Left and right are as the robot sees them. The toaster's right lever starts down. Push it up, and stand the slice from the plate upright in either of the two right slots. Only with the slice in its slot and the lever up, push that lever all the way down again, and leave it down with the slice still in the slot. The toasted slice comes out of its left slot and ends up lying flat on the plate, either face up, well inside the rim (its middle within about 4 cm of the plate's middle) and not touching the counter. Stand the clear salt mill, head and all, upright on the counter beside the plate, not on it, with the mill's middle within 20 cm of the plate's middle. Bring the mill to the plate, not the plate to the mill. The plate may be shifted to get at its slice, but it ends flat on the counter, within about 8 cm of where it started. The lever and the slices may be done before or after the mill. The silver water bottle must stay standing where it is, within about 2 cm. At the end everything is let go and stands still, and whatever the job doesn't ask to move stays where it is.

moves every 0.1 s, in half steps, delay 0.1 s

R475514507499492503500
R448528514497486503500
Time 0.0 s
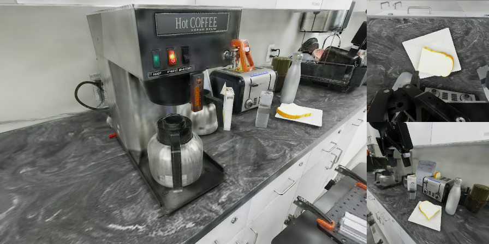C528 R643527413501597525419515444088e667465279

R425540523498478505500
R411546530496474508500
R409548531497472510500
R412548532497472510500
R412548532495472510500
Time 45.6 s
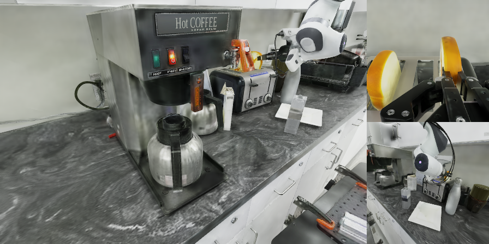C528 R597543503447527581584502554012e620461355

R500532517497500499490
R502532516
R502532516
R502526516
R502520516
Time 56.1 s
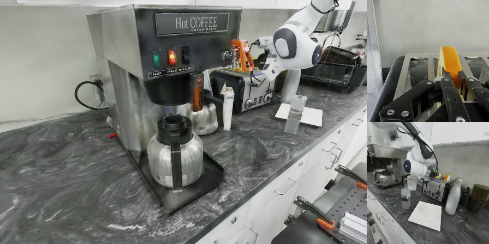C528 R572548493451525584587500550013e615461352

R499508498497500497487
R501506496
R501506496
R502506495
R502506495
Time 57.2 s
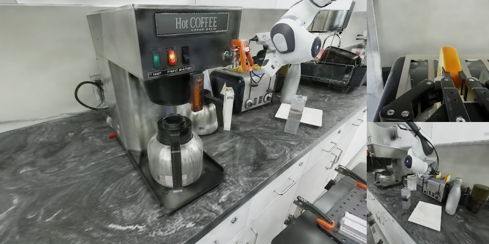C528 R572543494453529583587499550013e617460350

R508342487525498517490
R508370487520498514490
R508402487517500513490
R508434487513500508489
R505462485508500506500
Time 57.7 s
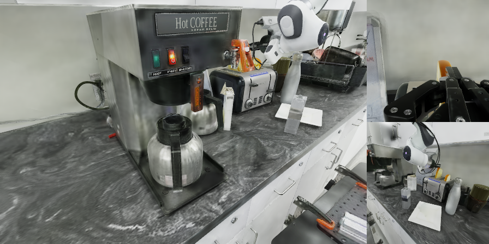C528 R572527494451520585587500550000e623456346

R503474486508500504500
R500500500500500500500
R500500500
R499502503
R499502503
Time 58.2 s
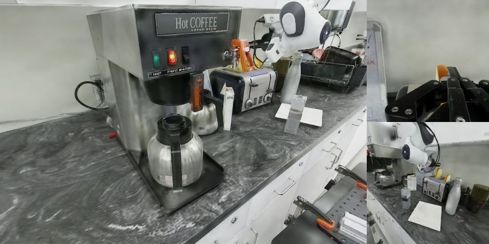C528 R573526493451519585587500550000e625456345

R499502503
R499502503500500500540
R497502503500500500540
R497502503500500500540
R499502503500500500538
R499502504500500500529
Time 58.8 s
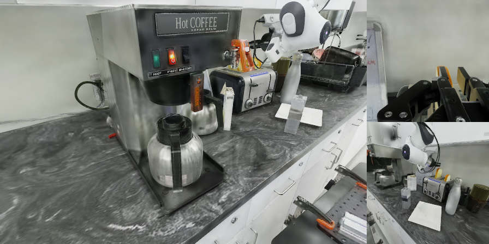C528 R572526493451519585587499550025e625456345

R499502504500500500521
R499502504500500500512
R499502503
R499502503
hold
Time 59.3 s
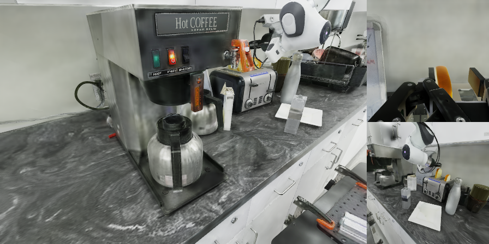C528 R573526493451520585587499550050e624456346

hold
R499498503
R499496503
R499496503
R499496503
R490520512
R482544521497500499500
R477566530
R474576535
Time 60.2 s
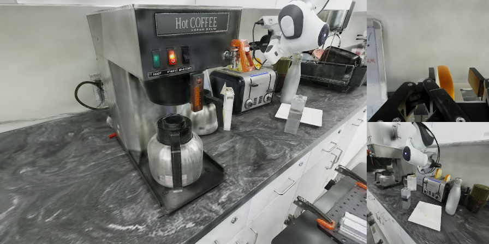C528 R571529494450520585586500551050e622457347

R479560531
R487554528
R492544524
R497534520
R502520516
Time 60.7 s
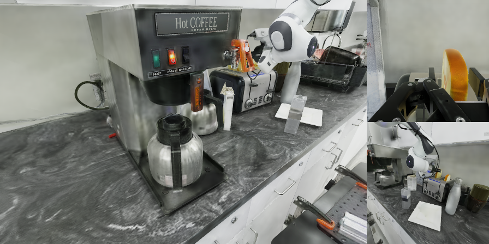C528 R567540497450521584586499552050e614461352

R505510513
R506502511
R507500508
R506500506499502504460
R504502505499502503460
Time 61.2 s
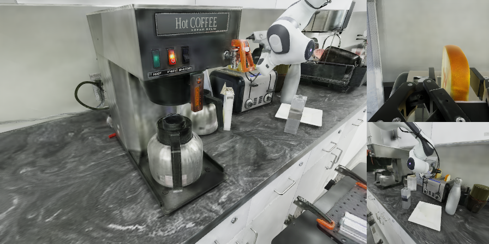C528 R567541499450521584586499551046e612463353

R501502504500500500460
R498500501500500500463
R497500499500500500472
R497500499500500500481
R499500498500500500486
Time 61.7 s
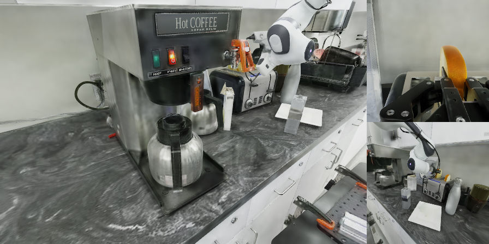C528 R568541499451521584586500551014e613463354

R499500498499500498486
R499500498499500498486
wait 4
R500488500
R500478500
R500468500
R499460498
R501464497
R501468496
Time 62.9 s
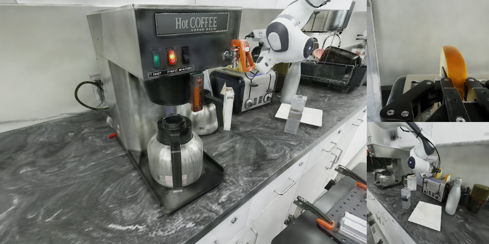C528 R567539500452521585587500550014e613463354

R502476495
R502480493
R504484492
R504486492
R504488492
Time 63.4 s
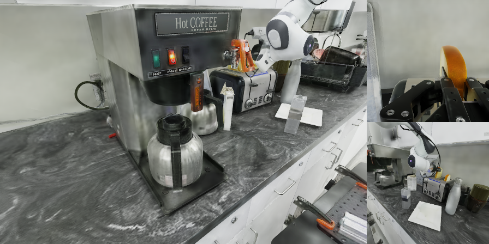C528 R567537500451521585587499550014e613462353

R504492492
R504498494
R502504495
R502508495
R501510496
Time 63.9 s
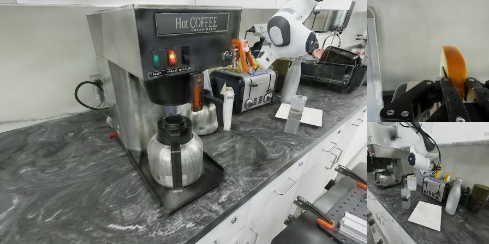C528 R567535500451521584586500550014e615461352

R501510496
R499506498
R499504498
hold
hold
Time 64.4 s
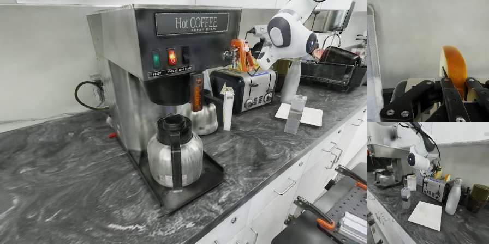C528 R568536499451522584586500550014e615461352

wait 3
R498488501
R500478500
R501468497503500503490
R502460495505500502490
R504458492506500504490
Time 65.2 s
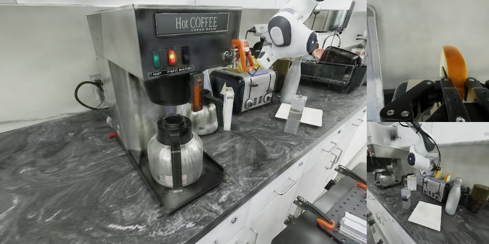C528 R567534499450521584586500551014e616461352

R507458489508500504490
R509472490
R508482493
R506490494
R503494497
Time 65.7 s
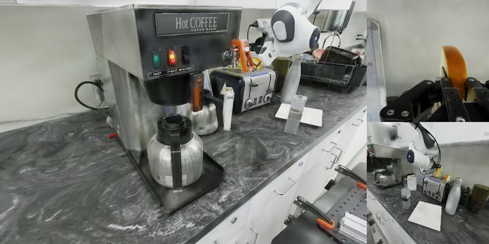C528 R568529498450519585586501551014e618459350

R504494499
R504494499
R504494501
R504494501
R503496501
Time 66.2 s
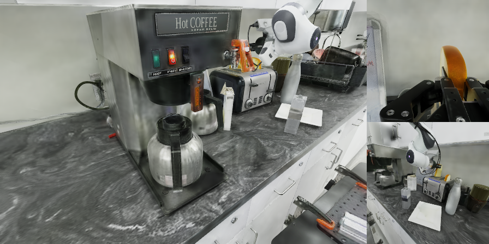C528 R568529498450518585586500551014e618459350

hold
hold
hold
hold
hold
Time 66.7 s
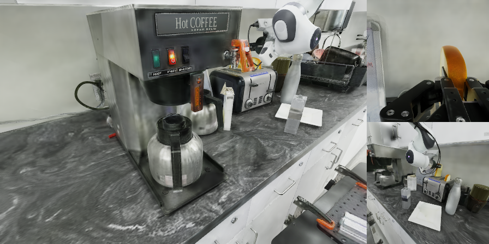C528 R568528498450517585586500551014e620458349

R502482495
R505464490503500503490
R521464465
R539472442
R551482422
R559488411501498497490
R562488406
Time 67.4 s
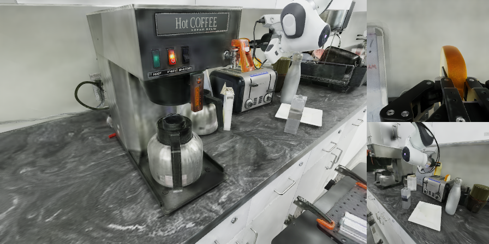C528 R574524490450515585586499550014e628455343

R561488404503496497490
R564488407507490489490
R568488410511486483490
R571486415513482478490
R578486421516480473490
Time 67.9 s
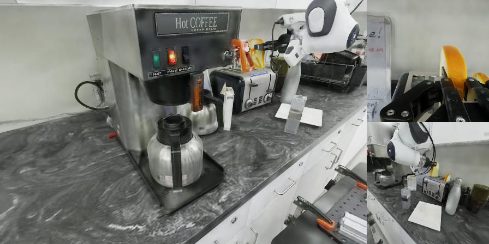C528 R585525475448516584584491554014e646451333

R583484423517480471490
R578484432515482471490
R579486431516480469490
R582488432518480466490
R576490441516482469490
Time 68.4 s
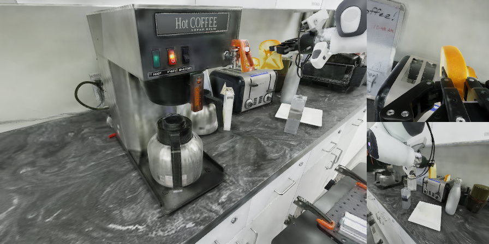C528 R596525464441518579574473562014e661452324

R582498443518482466490
R585506442521480463490
R570506458517486471490
R570518464518486468490e533518450
R570532469521482463490e521514458
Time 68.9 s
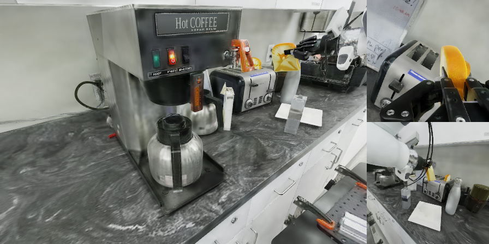C528 R606527453434521572559454567014e673456314

R570552477522478456490
R569564484524478455490
R564572488526476454490
R563578492526476453490
R564584496525476451490
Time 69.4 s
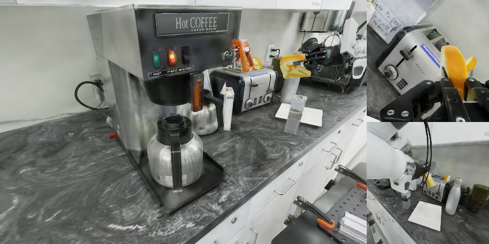C528 R614538447430527565535433565014e676457311

R566588500524476449490
R566592502524476449490
R569594503522476448490
R571596502522476448490
R571596502523476447490
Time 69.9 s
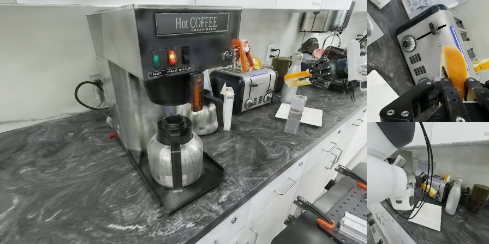C528 R620554443428536559505417556014e672455316

R568600505522476448490
R563604509522476448490
R552582513514480457490
R540582524511484460490
R532574535509488465490
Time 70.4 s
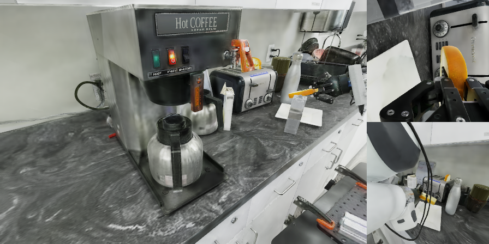C528 R626570438429544555478412542014e662453327

R527572541508490469490
R528570543506492470490
R531558540503496473490
R533550539502496476490
R530542536501498480490
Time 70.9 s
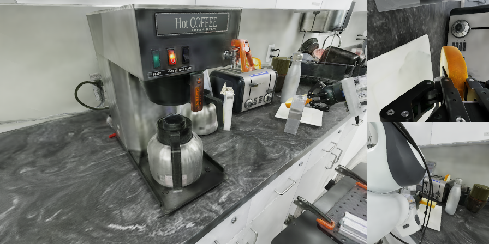C528 R625580439431549553466413536014e647452340

R527536535501498485490
R526534531501500485490
R523532530499500485490
R521532529500500487490
R521530529500498487490
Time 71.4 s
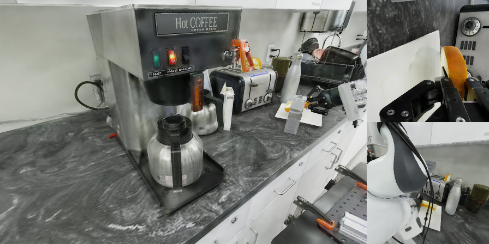C528 R626585441432551553462414534014e638454347

R523528528500498487490
R525522527498500488490
R525516527499500490490
R524512525499500492490
R524508525499502492490
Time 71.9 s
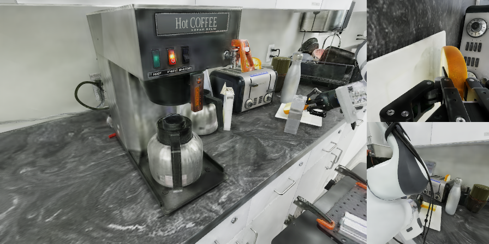C528 R626587441432552552460414533014e634455350

R526508525499502492490
R523508522498502494490
R516508515
R507508508
R501504502
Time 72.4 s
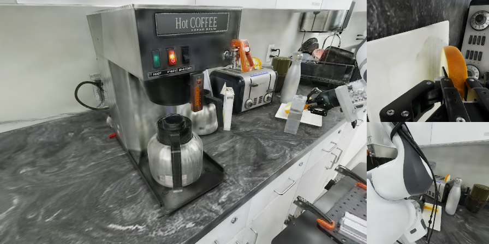C528 R629588444435554553457416533014e632456352

hold
R497496499
R497496497
R497496497
R497496497
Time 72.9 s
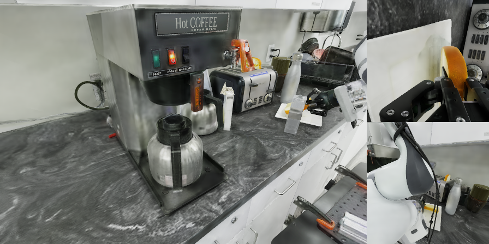C528 R629589444435555553458416534014e631457353

R497496497
R497496497
R497496497
R497496497
R497496497500498500514
R497494497500500500507
R499494496500500500528
R499494496500500500520
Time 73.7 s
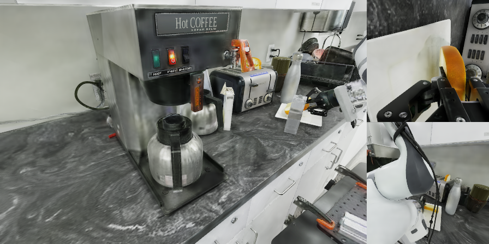C528 R629588445434554553458416534024e632457352

R507498489500500500531
R515500484499500498522
R530502472499498498513
R544500463499498498505
R553500458
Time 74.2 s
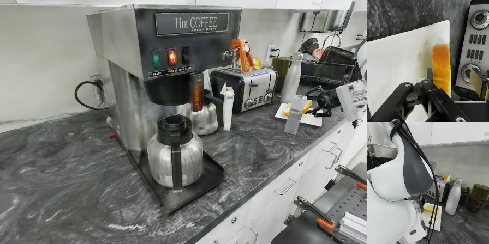C528 R631588442434554552458416535055e634456351

R556496454
R554486455
R552476456
R545440460506498500500
R543410466
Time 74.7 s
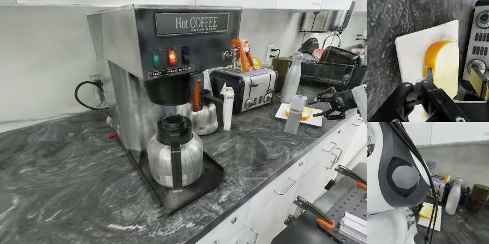C528 R639588436434556551458417536055e641454346

R536380470507502502500e718504260
R529350479511504507500e689522245
R512356498519504512500
R504382511523506511500
R501434504515504505500
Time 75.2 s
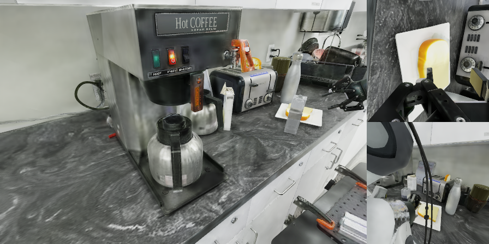C528 R646570431434555551458416535055e665453319

R500482494
R499504492
R504512492495500493533
R505510496496502495533
R508508497497502497530
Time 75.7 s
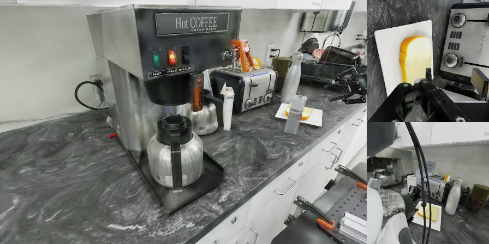C528 R645567431434553553458415533067e671455310

R508504497499502498521
R506502498499500498513
hold
hold
hold
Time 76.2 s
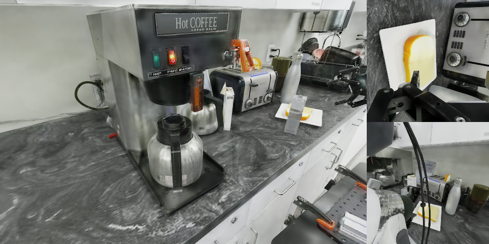C528 R646568430435554553458416534088e670455310

hold
hold
hold
hold
hold
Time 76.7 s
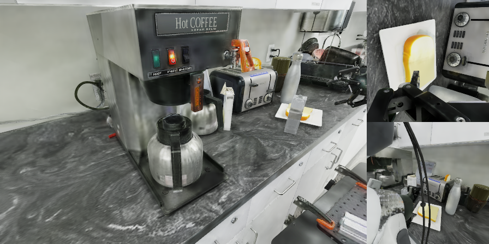C528 R646568430435554553457416534088e670455310

hold
hold
hold
hold
hold
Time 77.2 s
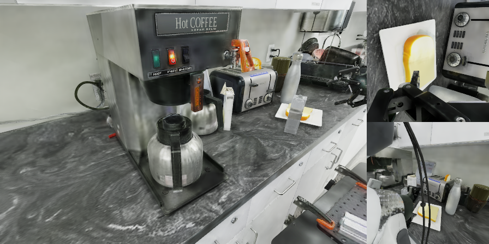C528 R646568430435554553457416534088e670455310

hold
hold
hold
hold
hold
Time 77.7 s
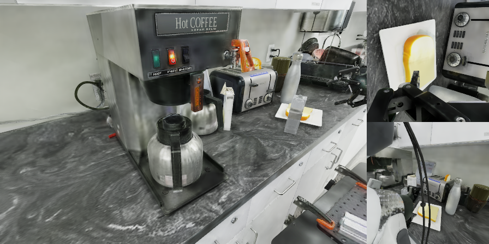C528 R646568430435554553457416534088e670455310

done
